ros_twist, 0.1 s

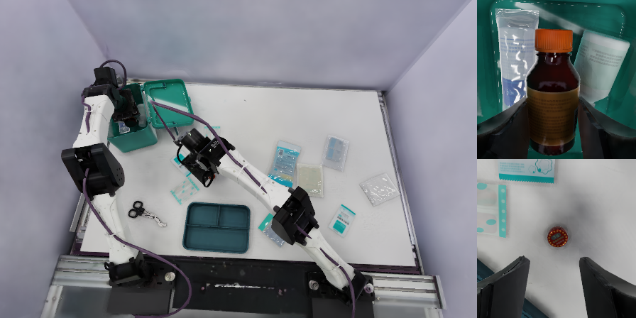R 340 131 67, 24 30 -92, 79 -62 0, 49. L 550 460 59, 42 20 -88, 42 -91 -1, 44. Camera 49 10 866, 39 2 -92, 5 -100 0

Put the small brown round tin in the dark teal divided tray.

right_twist: {linear: {x: 0.002, y: 0.005, z: -0.018}, angular: {x: -0.01, y: 0.04, z: 0.00}}
right_gripper: {position: 0.050}
left_twist: {linear: {x: 0.000, y: 0.000, z: 0.000}, angular: {x: 0.00, y: 0.00, z: 0.00}}
left_gripper: {position: 0.000}
